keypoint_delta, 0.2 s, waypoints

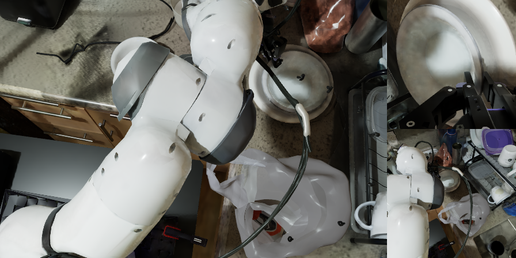R 219 984 484, 42 79 -45, -55 62 57, 18. Camera 1036, 0 96 28, 100 0 0

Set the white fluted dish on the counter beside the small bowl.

R500499500502498497497504502
